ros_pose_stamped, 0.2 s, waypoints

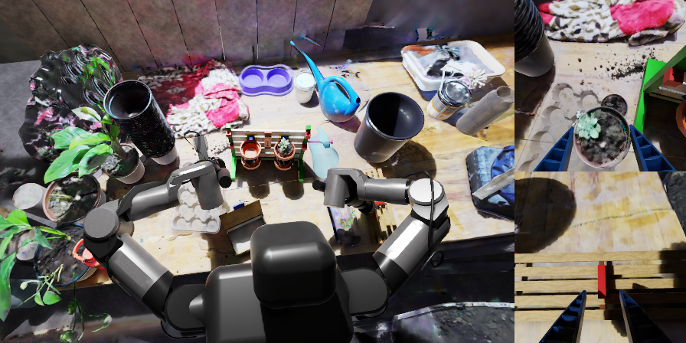R 304 -426 73, -1 -71 -70, -100 1 0, 36. L 471 184 190, 62 13 -78, 19 -98 -1, 54. Camera 19 30 1137, 39 -2 -92, -9 -100 -2
right_pose: {position: {x: 0.3043, y: -0.4265, z: 0.0733}, orientation: {x: 0.648, y: -0.658, z: 0.270, w: 0.273}}
right_gripper: {position: 0.0358}
left_pose: {position: {x: 0.4709, y: 0.1843, z: 0.1900}, orientation: {x: -0.938, y: -0.087, z: -0.333, w: 0.036}}
left_gripper: {position: 0.0541}

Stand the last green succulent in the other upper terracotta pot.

right_pose: {position: {x: 0.3040, y: -0.4262, z: 0.0732}, orientation: {x: 0.648, y: -0.658, z: 0.270, w: 0.273}}
right_gripper: {position: 0.0352}
left_pose: {position: {x: 0.4763, y: 0.1428, z: 0.2385}, orientation: {x: -0.940, y: -0.048, z: -0.338, w: 0.020}}
left_gripper: {position: 0.0127}
